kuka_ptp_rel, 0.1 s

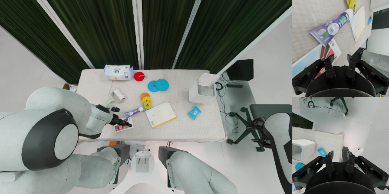R joints -29 -40 -25 -151 -17 113 -10, 189 -545 300, 0 0 -100, -98 -22 0, 50. L joints -4 7 4 -167 -70 131 36, 230 130 35, -17 -70 -69, -16 -67 72, 50. Camera 129 -9 889, 36 2 -93, 5 -100 0

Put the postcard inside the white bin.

R: GRIP(50.0)
L: PTP_REL {A1 1.73, A2 -0.20, A3 1.51, A4 -0.41, A5 1.58, A6 -0.27, A7 0.93}
L: GRIP(50.0)
